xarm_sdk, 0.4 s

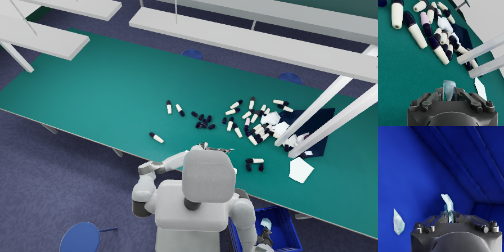R -59 -613 -243, 53 -35 -78, 59 -51 63, 9. L 435 -286 124, 28 -87 -40, -36 -48 80, 23. Camera -115 21 1454, 49 0 -87, 3 -100 1
right.set_servo_cartesian([-59.0, -612.9, -243.0, 141.1, -3.7, 52.2])
right.set_gripper_position(85)
left.set_servo_cartesian([434.9, -285.9, 124.0, 116.9, -26.4, 4.9])
left.set_gripper_position(220)

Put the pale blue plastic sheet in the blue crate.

right.set_servo_cartesian([-58.1, -615.1, -264.6, 141.2, -3.6, 52.1])
right.set_gripper_position(456)
left.set_gripper_position(0)
